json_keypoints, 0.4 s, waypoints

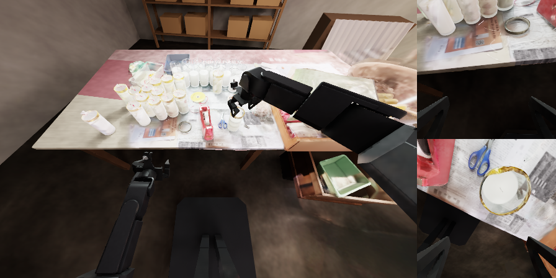R 631 -139 214, 0 -1 -100, 49 -87 0, 99. L 411 273 104, 82 8 -57, -1 -99 -15, 99. Base. Camera 219 24 638, 51 0 -86, 0 -100 0
{"right": {"points": [631.3, -138.4, 333.6, 601.2, -87.1, 213.5, 660.3, -190.9, 213.8]}, "left": {"points": [312.2, 263.9, 172.0, 410.2, 214.4, 95.2, 411.2, 332.3, 113.1]}, "base": [0.0, 0.0, 0.000]}

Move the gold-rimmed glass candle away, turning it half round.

{"right": {"points": [631.4, -138.1, 332.9, 599.9, -87.0, 213.0, 659.8, -190.3, 212.7]}, "left": {"points": [310.9, 263.1, 171.8, 409.5, 214.3, 95.3, 409.9, 332.1, 113.5]}, "base": [20.1, 0.0, 0.000]}
